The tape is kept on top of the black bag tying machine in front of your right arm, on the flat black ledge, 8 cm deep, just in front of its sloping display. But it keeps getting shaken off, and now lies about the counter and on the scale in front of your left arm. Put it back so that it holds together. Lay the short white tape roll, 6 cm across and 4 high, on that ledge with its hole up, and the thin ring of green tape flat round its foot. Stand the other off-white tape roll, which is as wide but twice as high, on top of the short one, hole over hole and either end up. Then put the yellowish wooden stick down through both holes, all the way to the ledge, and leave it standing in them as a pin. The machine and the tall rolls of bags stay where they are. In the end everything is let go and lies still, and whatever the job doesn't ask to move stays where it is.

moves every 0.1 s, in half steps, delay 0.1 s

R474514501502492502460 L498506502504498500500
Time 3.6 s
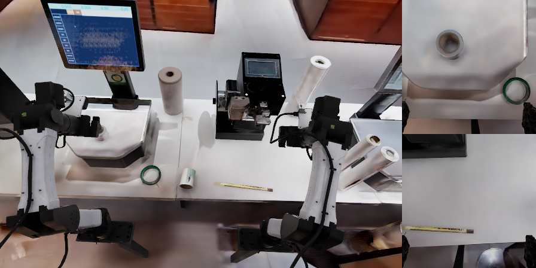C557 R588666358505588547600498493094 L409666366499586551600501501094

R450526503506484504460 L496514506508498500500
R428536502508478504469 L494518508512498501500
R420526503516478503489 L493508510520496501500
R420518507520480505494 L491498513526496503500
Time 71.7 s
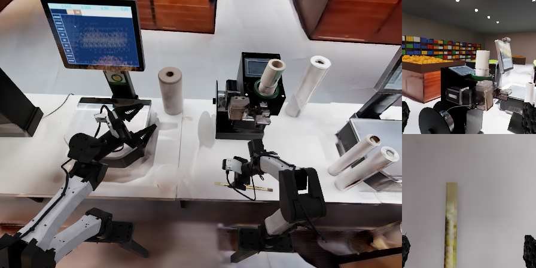C557 R541737349448585510512496599093 L468637360579468553554496416093

R500502492
hold
hold
hold
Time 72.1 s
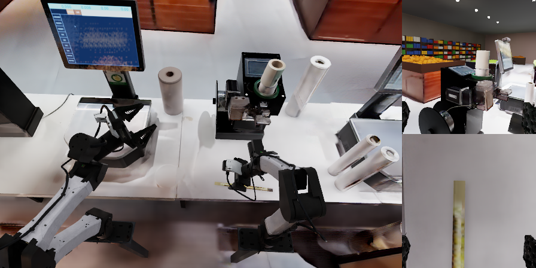C557 R541737348448585507512499599093 L468637360579468553554496416093

R504518492500500500460
R507534484500500500460
R509538483500500500470
R509544485500500500491
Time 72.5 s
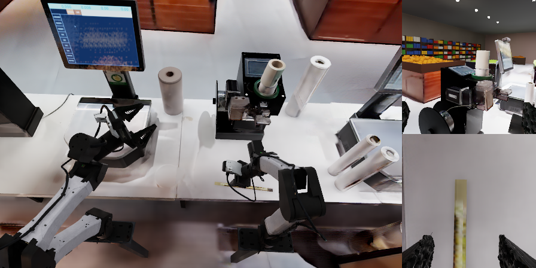C557 R541739347448585506511500599052 L468637360579468553554496416093

R506540498504500502495
R504538502506500502500
R506534502506500502500
R504526504506502502500
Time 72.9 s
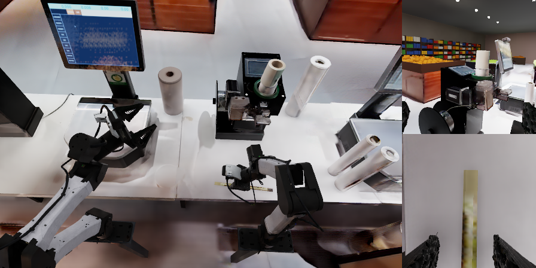C557 R541745345448586504510501599046 L468637360579468553554496416093

R504524504506502502500
R506524502
R506526500
R506526500
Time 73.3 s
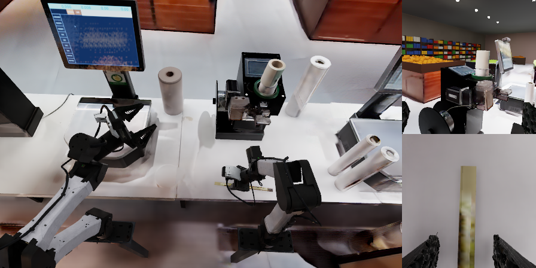C557 R541747345448585505510500600046 L468637360579468553554496416093

R506520500
R506514500
R506510498
R506510498
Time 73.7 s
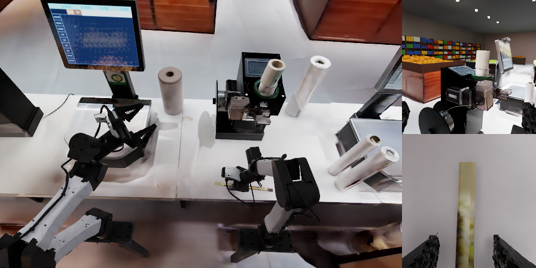C557 R541749346448585505510499600046 L468637360579468553554496416093

R506508498
R502504500
R502504498
R502504498
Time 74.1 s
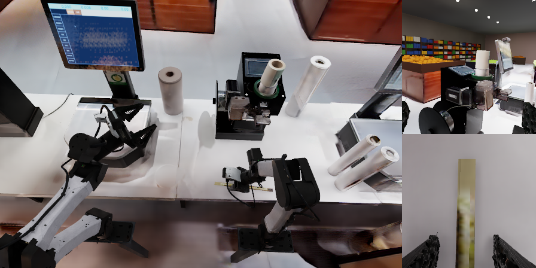C557 R542750346447585507511498599046 L468637360579468553554496416093

R504504496
R504504496
R504504496498500498460
R504504498498500498460
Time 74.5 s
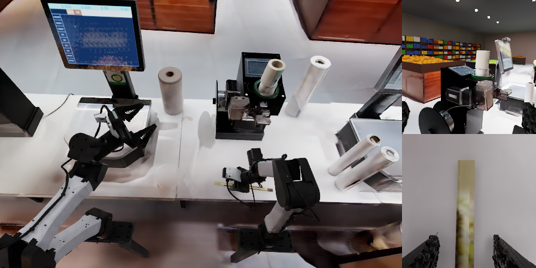C557 R542750345447584507511498599035 L468637360579468553554496416093

R504504498500500496475
R504504498500500496487
R504504498500500496487
R504504498500500496487
R504480498
R504458498
R506416492502504500490
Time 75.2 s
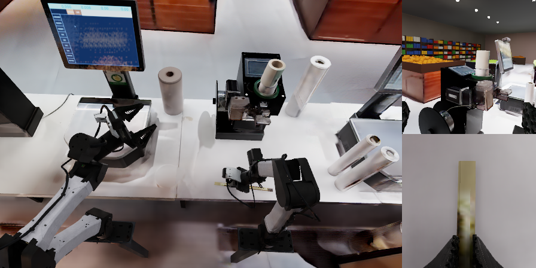C557 R542750345446584507511498599014 L468637360579468553554496416093

R503376488508508506490
R505348480519516517490
R504340466521520523490
R501350454522524531490
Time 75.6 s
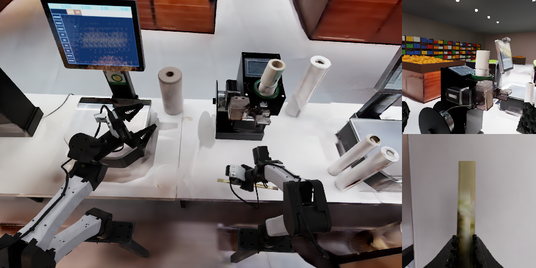C557 R544737344447584514513492599014 L468637360579468553554496416093

R495364442516526537490
R493372450512526541490
R492368464514526543490
R493354484517524545490
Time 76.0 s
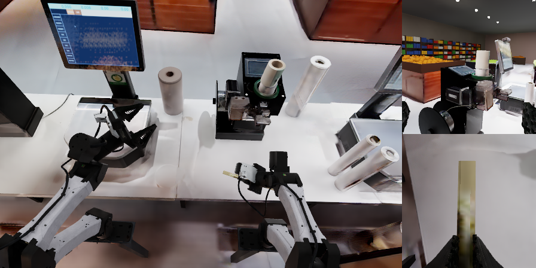C557 R547714340442571539531474592014 L468637360579468553554496416093

R496334502525524545490
R497316520528520542490
R497314526530518540490
R498318530528516538490
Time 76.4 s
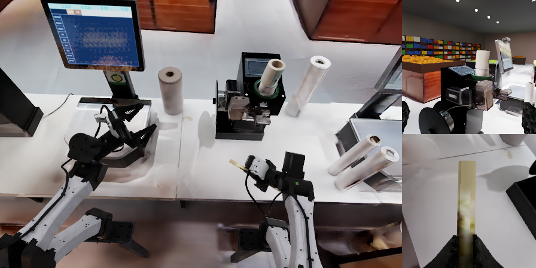C557 R550694342439556556549471582014 L468637360579468553554496416093

R500320534528516536490
R502318542534516536490
R500356530530510528490
R502356534532512528490
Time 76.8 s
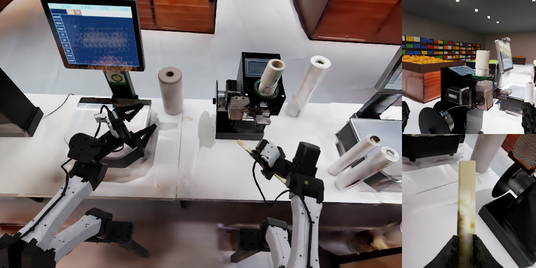C557 R552673348439541568561470573014 L468637360579468553554496416093

R504342538536514528490
R502356530535512522490
R506338532539514522490
R508330536542518526490
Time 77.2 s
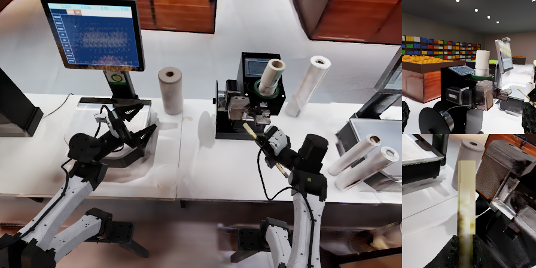C557 R554662354441530575570472566014 L468637360579468553554496416093

R506352528537514520490
R510338529541518520490
R512326533543522522490
R505344522539518518490
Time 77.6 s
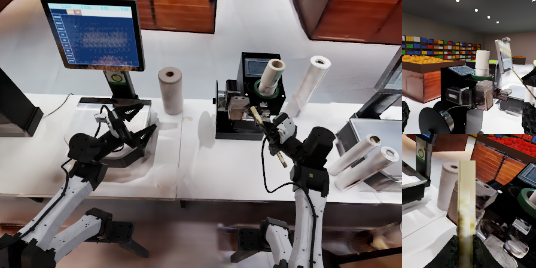C557 R557647361446516583579475556014 L468637360579468553554496416093

R509330522543520520490
R513318523545524521490
R511340515541518518490
R513330515543522522490
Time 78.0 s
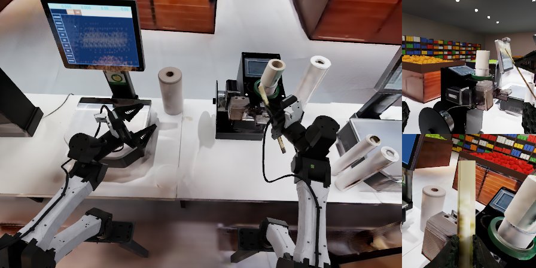C557 R559633369453503588585476546014 L468637360579468553554496416093

R517320515545524523490
R510336507543520520490
R516324507545522521490
R518316507548526525490
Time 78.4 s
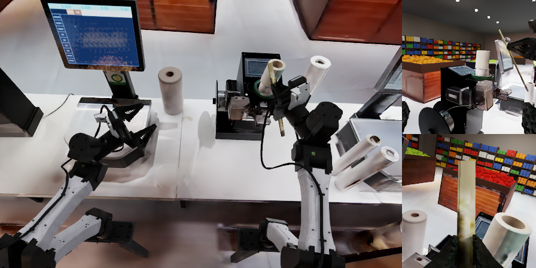C557 R562619376462491592591478535014 L468637360579468553554496416093

R514336499543520522490
R518328497545522523490
R524320499548526527490
R516336491543520524490
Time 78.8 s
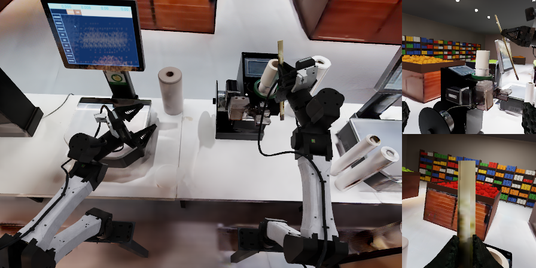C557 R564604384473479594596482523014 L468637360579468553554496416093

R517330489546522525490
R524324491546524529490
R517340483544520526490
R521338485544522528490
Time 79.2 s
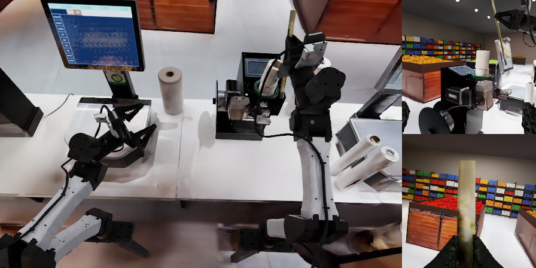C557 R566588391485465593599488511014 L468637360579468553554496416093

R522366493537518524490
R518368505535514522490
R515410509527508518490
R508434506521504515490
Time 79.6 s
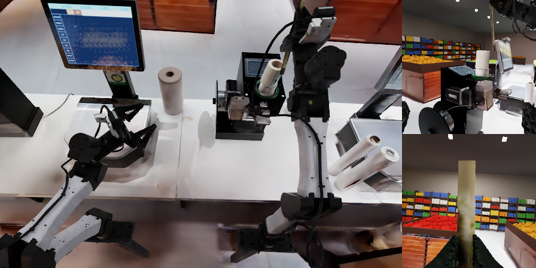C557 R569575397495455589600493502014 L468637360579468553554496416093

R502448496517500511490
R499444476517500509490
R496442468517498509490
R496442466517498509490
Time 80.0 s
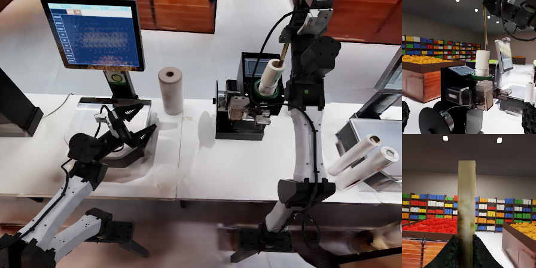C557 R571574405499453588600496499014 L468637360579468553554496416093

R496446472517498509490
R497454478515498509490
R497458482512498507490
R497456480512498507490
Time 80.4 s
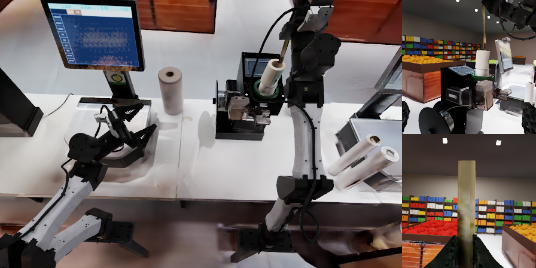C557 R571572407499452588600496499014 L468637360579468553554496416093

R497452474514498507490
R496450466514498507490
R498452462514498507490
R498452458514498507490
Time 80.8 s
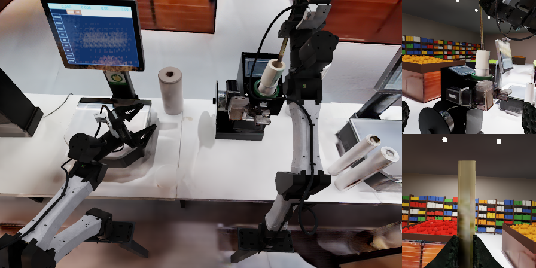C557 R571573410499452588600496499014 L468637360579468553554496416093

R498452458514498507490
R498452458514498507490
R498452458514498507490
R498454460512498507490
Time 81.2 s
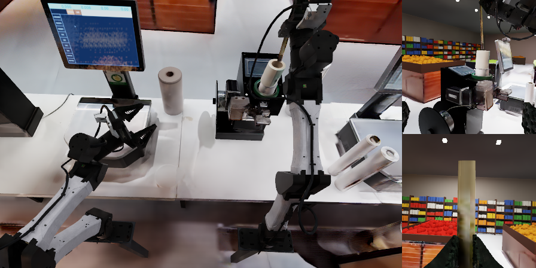C557 R571572409499452587600497499014 L468637360579468553554496416093

R496464468510498505490
R495478478506498504490
R495492488
R498494492
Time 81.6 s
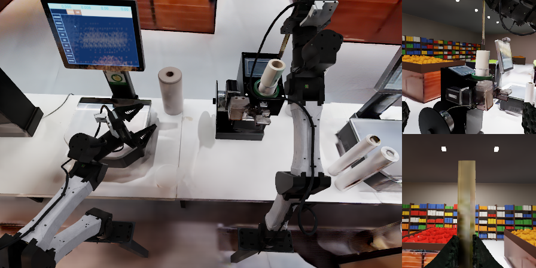C557 R571568406500448585600499499014 L468637360579468553554496416093

R500494492
R500494492
R500494492
R500494492
R500494492
R500496494
R500496494
hold
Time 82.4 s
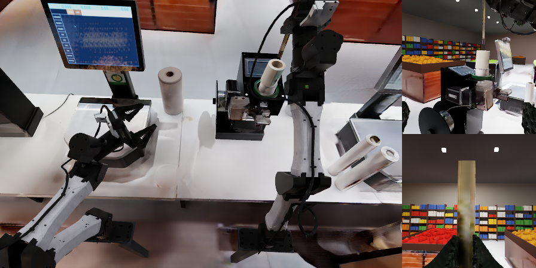C557 R571567405500447585600500500014 L468637360579468553554496416093

hold
R498502504
R498504504
R498504504
R500504504
R500504504
R502508502
R504514500
R506518500
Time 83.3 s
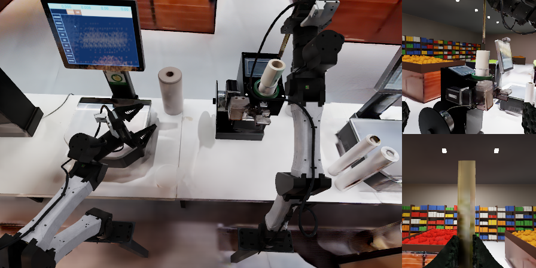C557 R570567404500447585600500500014 L468637360579468553554496416093

R506514498
R506510496
R506510496506500500490
R506512496506500500490
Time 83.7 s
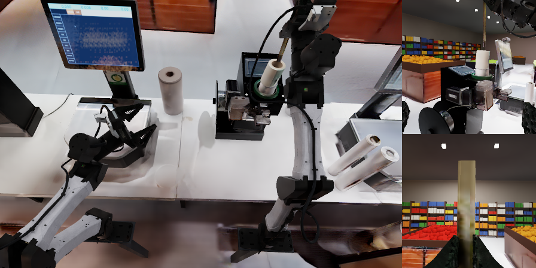C557 R571571405500450586600500500014 L468637360579468553554496416093

R506510494508500500490
R506508494508500500490
R506508494508500500490
R504506492508500500490
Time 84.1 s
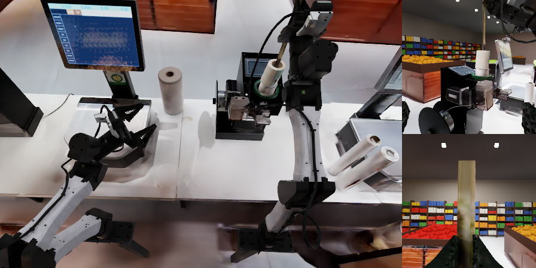C557 R571574405500450586600500499014 L468637360579468553554496416093

R504508492506500500490
R504508492506500500490
R504504494506500500490
R504506496
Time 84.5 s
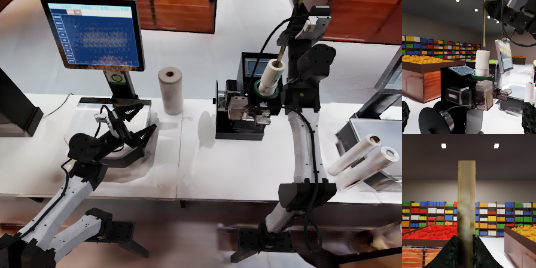C557 R571576405500449586600500499014 L468637360579468553554496416093

R502508496
R502512498
R502512496
R502512496
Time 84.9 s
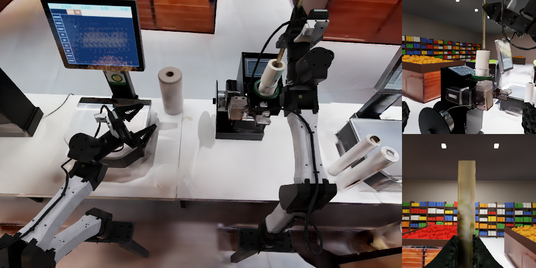C557 R571578405500449586600500499014 L468637360579468553554496416093

R500510494
R500508494
R500510494
R498510496504500498490
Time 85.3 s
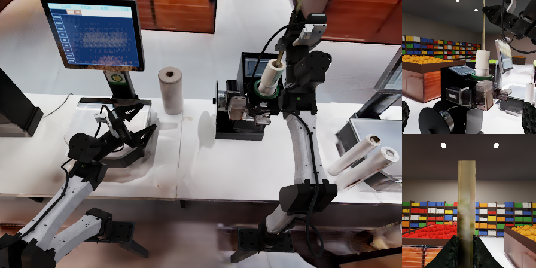C557 R571581405500449586600499499014 L468637360579468553554496416093

R498512496
R498512496
R498512496
R496512496
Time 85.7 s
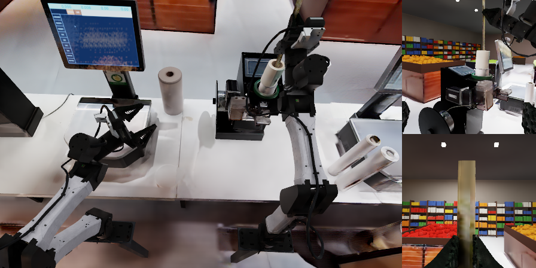C557 R571583405500449586600499499014 L468637360579468553554496416093

R496512496
R496510496
R498510496
R498512494
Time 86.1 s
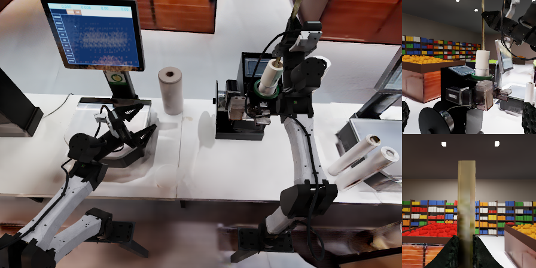C557 R570586406500450586600499500014 L468637360579468553554496416093

R498512494
R498512494
R498510494504500498490
R498510494
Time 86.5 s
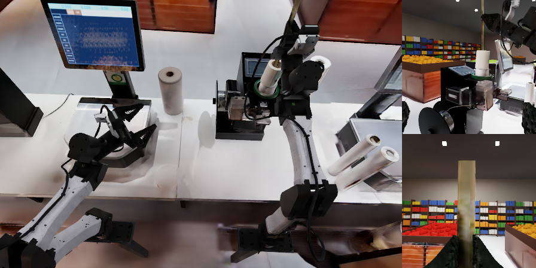C557 R570588406500450586600499500014 L468637360579468553554496416093

R498512494
R498514496
R498514496
R498512496
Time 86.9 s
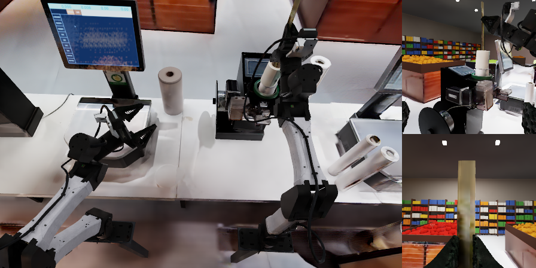C557 R570591406500450587600499500014 L468637360579468553554496416093

R498512496
R498510494504502496490
R498512494
R498512494
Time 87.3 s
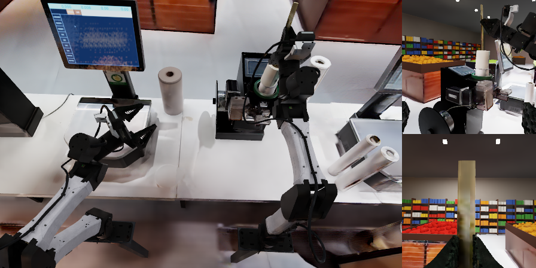C557 R569593406499450587600499500014 L468637360579468553554496416093

R498512494
R498514496
R498514496
R500512494
